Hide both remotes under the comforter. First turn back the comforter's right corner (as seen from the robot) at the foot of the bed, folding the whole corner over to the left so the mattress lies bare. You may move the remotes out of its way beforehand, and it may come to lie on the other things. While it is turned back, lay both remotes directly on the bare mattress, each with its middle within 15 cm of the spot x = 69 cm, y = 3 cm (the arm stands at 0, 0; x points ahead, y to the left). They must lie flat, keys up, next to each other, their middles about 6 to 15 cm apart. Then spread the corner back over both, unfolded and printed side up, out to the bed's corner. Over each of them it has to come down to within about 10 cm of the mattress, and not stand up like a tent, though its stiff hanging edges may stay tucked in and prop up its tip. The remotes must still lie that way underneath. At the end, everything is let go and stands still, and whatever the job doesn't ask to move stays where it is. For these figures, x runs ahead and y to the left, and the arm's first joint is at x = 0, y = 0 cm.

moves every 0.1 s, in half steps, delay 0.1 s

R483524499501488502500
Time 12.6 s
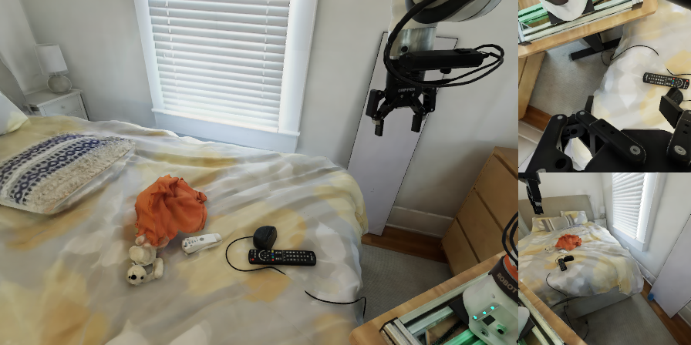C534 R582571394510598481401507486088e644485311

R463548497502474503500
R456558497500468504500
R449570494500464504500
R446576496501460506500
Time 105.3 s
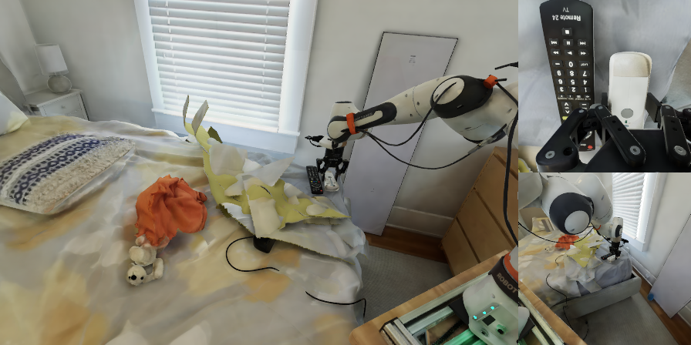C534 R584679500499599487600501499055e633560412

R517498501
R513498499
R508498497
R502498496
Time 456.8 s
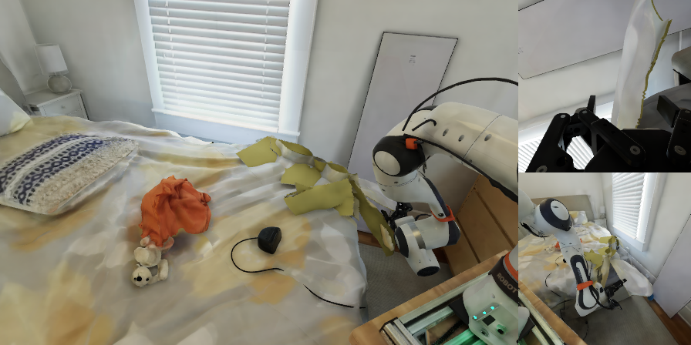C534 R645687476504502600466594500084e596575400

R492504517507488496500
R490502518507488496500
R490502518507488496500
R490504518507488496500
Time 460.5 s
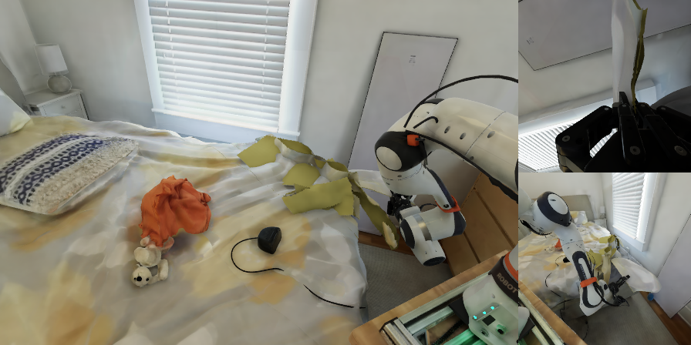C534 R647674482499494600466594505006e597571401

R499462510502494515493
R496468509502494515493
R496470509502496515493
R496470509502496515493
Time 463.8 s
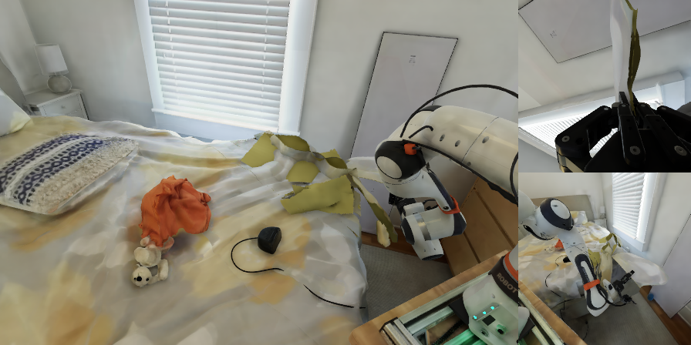C534 R650665488496477597462590520007e599576401

R505498497
R505498497
R505500497
R505498497
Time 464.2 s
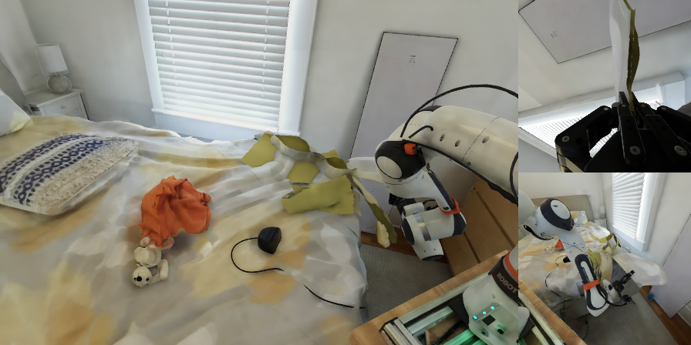C534 R650665488497477597462590520007e599576401

R503498498
R502498496
R502498496
R502498496
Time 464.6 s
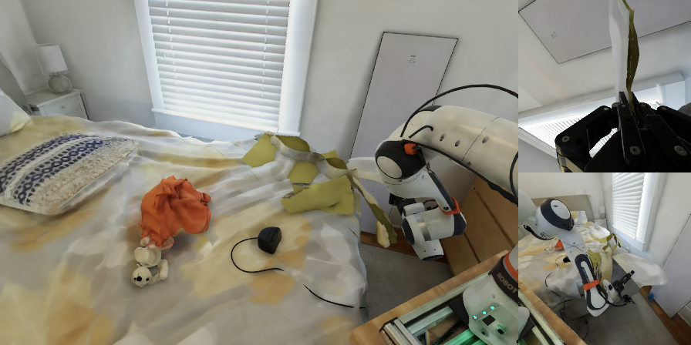C534 R650665488497477597462590520008e599576401

hold
hold
hold
hold
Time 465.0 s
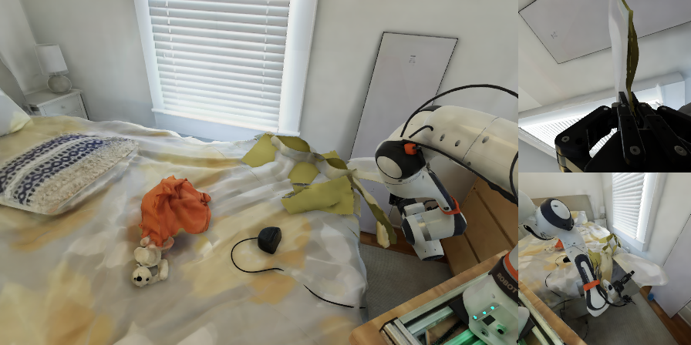C534 R651665488497477597462590520008e599576401

hold
hold
hold
R497488499508500490492
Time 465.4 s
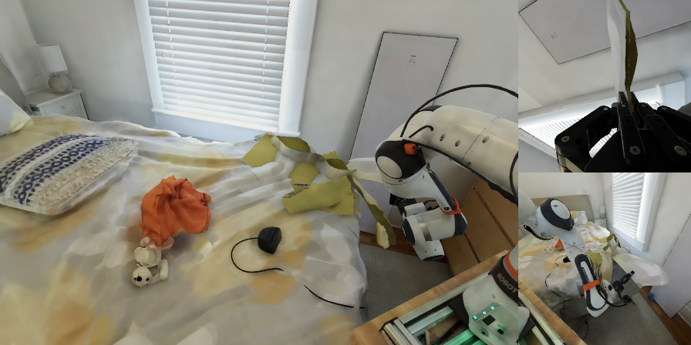C534 R651665487497477597462590520008e599576401

R497478499516500480492
R496470498524500471491
R494472499528500466491e524542504
R494478499532500464491e532550506
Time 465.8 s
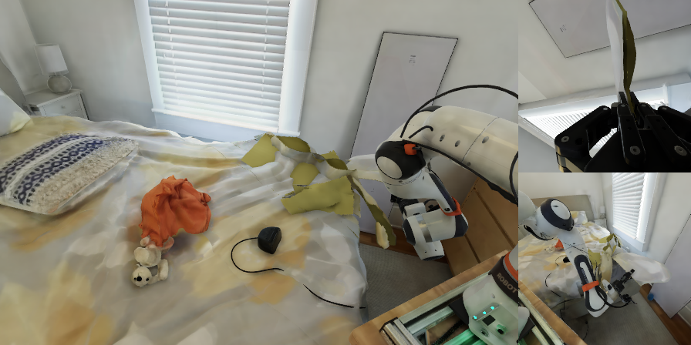C534 R650660487495470595468591527009e599577401

R496482500532500461491
R498498504524500471491
R498510504514500482491
R496514505509498487491
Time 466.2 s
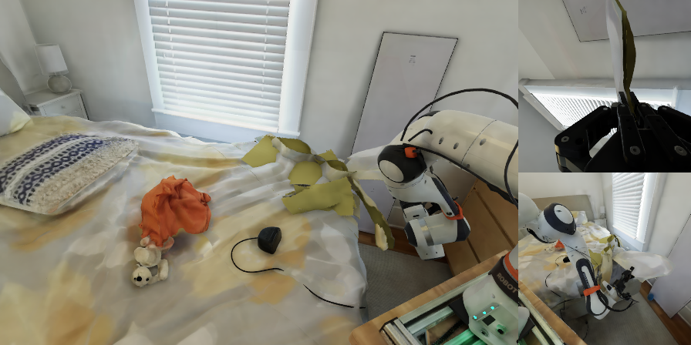C534 R650655486491459591481590539009e602580402

R496514505506498491491
R496514505505498492491e512522500
R497514507503498493491e512520500
R497514507
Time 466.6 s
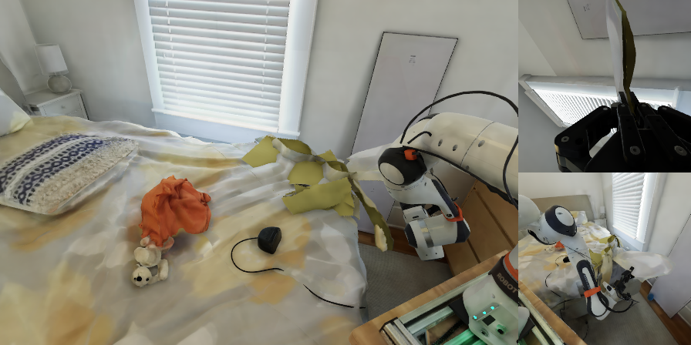C534 R650655486490457590483590541009e603582402

R497512507
R496510505
R497508502
R496506500
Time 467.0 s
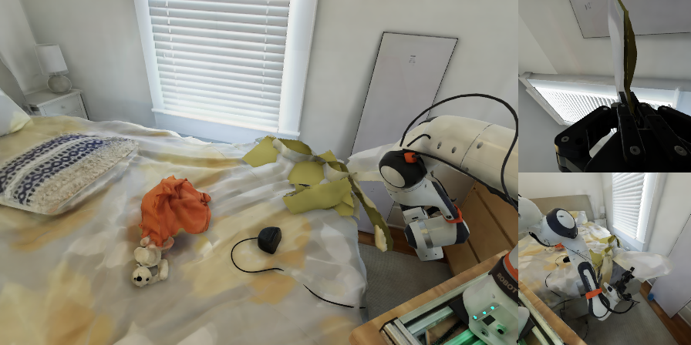C534 R650656487489456589484589542009e604584402

R496504500
R496504500
R496504500
R496504500
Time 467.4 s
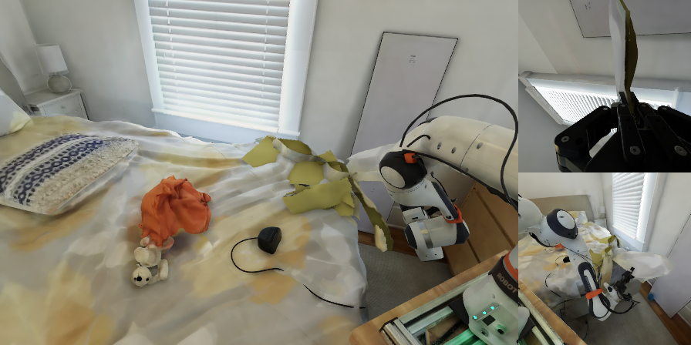C534 R650657487489456589485589542009e604584402

R496502500
R496502500
hold
hold
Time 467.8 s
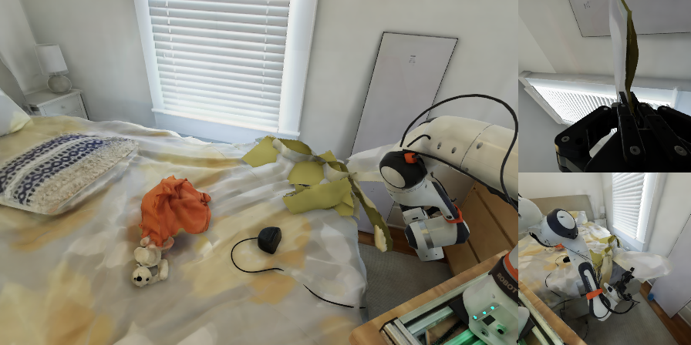C534 R650657487488457589485590542008e604584402

hold
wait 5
R500506496487506494492
R500512493474512488492
R502516492462516484492
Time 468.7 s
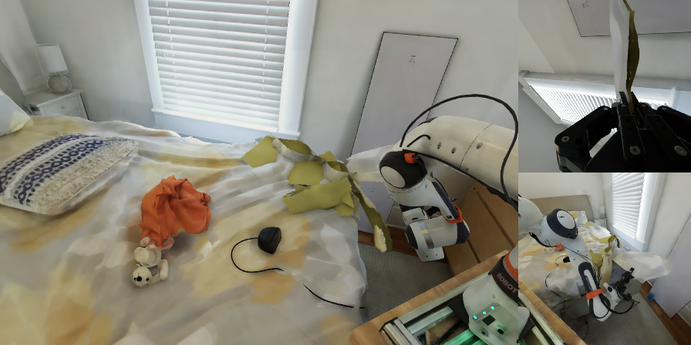C534 R650658487488459590486591539008e604583402

R501512490456518483493e453402492
R499504491453518482493e447390486
R496496493451516479494
R490484495452512476494
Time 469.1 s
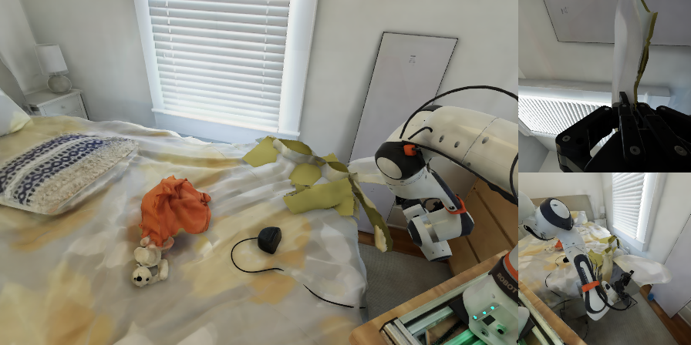C534 R652663485493479597496598521006e598574400

R482474497453508473494
R477466500453506473494e422392440
R472460504454504472494e419398428
R467466504467502478494
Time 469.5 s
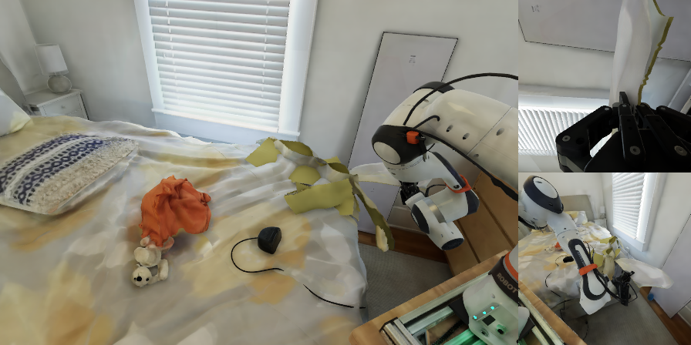C534 R654662484498504600507600496006e590561396

R465474505482498486494
R468486506493496493494
R474494511498496497494
R478496514
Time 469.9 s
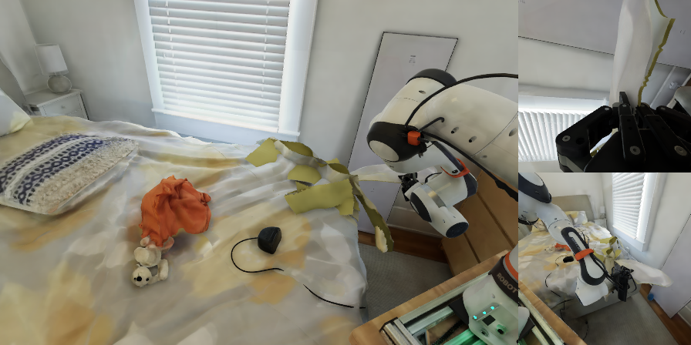C534 R652659483499514599513598486006e583555390

R478494514
R478494514
R478494514
R480496513
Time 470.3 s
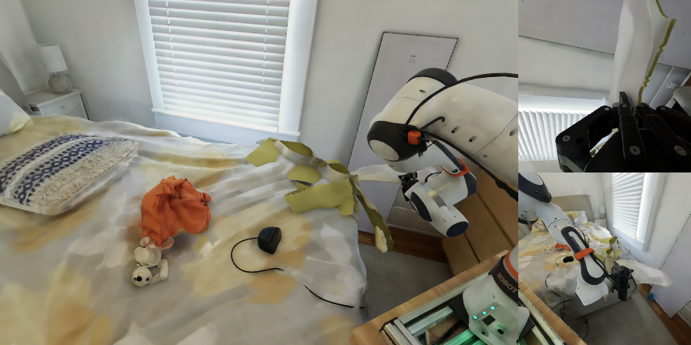C534 R652658483499515599514598485006e583554390

R480496513
R480498513
R480498513
R480498513
R480498513
R481486512504496500494
R482476509506496499494
R483464506509496499494e471510473
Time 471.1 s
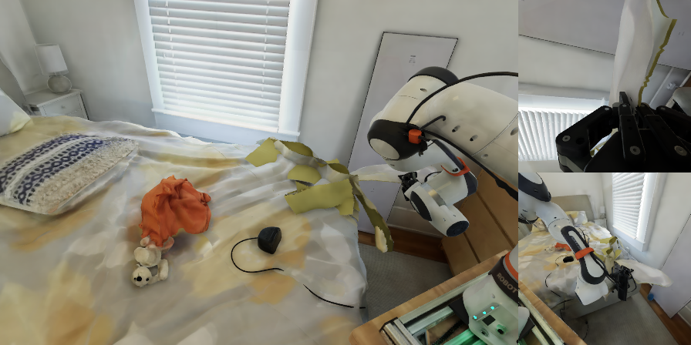C534 R652658483500515599515598485006e583554389

R483456503512496500494e463516464
R487448501514498500494
R491446501517498501494
R496446500518498503494e461530461
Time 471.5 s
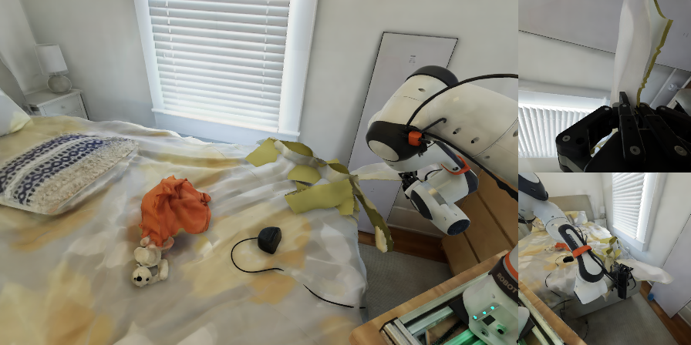C534 R651655482499514599518597487006e581553387

R500444500519498504494e462532462
R503452501518498506494
R504462502515498505494
R507470503513498506494
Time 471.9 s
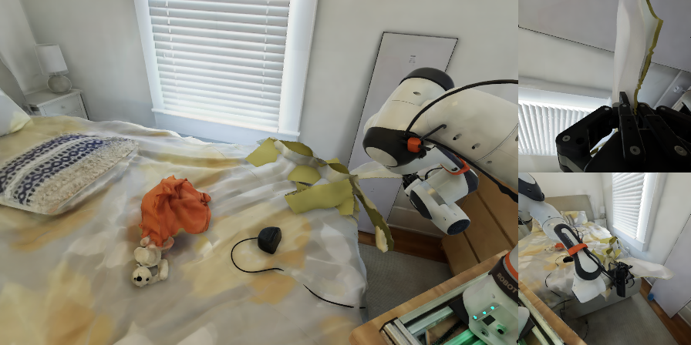C534 R650651482499511599520598490006e578554384

R508472505513500506494
R508474505513500506494
R508474505511500507494
R507480503509500506494
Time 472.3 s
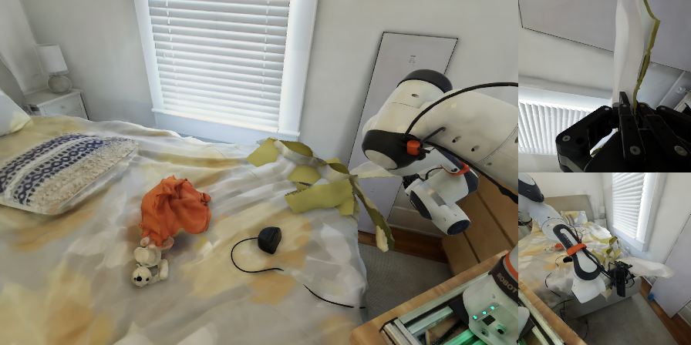C534 R650649482499508600519598492006e577555383

R507486503506500506494
R504490502
R504494502
R503496501
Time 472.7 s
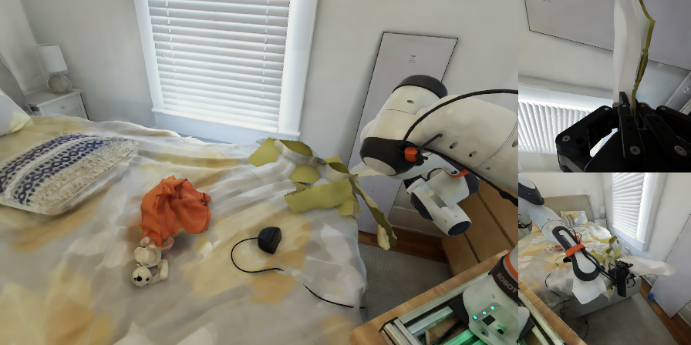C534 R650647482498505600518598495006e575557382

hold
hold
hold
hold
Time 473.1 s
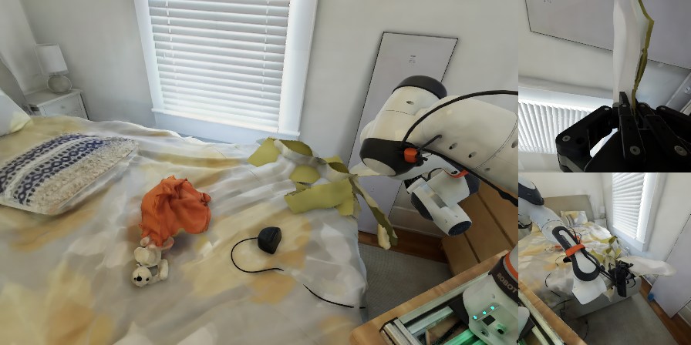C534 R651647482498505600517598495006e575557381

R500494500509500504494
R499488498516498507494
R498488497522496510494
R495492496525496513494
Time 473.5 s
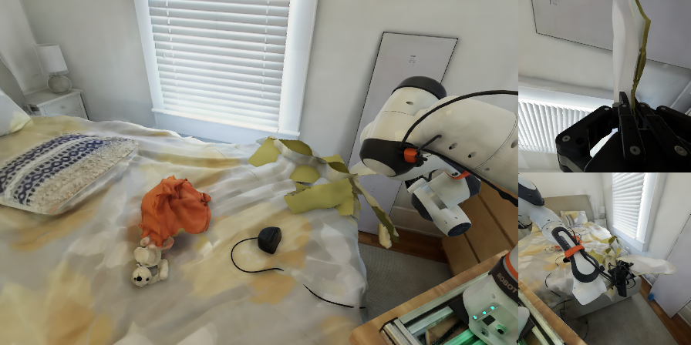C534 R651645482498500600516599500006e576558382

R496500498519496512494
R497506502510498508494
R499510506506500506494
R500508507
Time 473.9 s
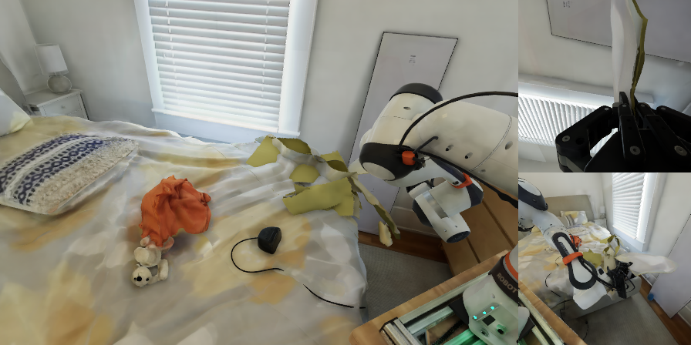C534 R650643481496492600512599509006e576561383

R499508506
R499508506
R499508506
R499506506
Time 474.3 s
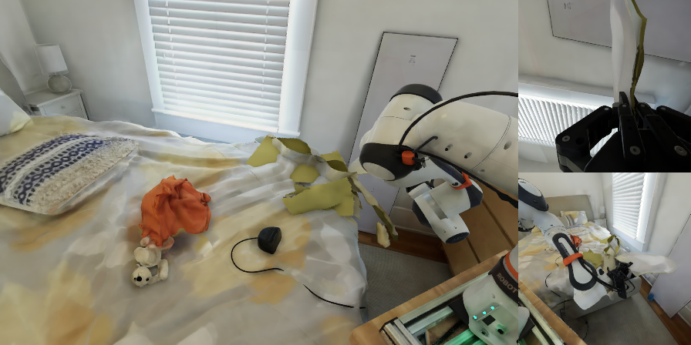C534 R650644481496491599511599510006e577562384

R498504504
R495502503
R495500503
R494500501
